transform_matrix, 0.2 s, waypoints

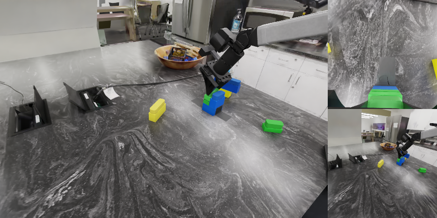R 456 -92 95, 48 -15 -86, -30 -95 -1, 55. Camera 288 568 460, 43 -69 -58, -84 -54 2
matrix: 0.821 -0.301 0.485 0.456 -0.262 -0.954 -0.147 -0.092 0.506 -0.007 -0.862 0.095; gripper: 0.055

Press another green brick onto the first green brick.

matrix: 0.842 -0.301 0.448 0.452 -0.260 -0.954 -0.151 -0.091 0.473 0.011 -0.881 0.081; gripper: 0.045
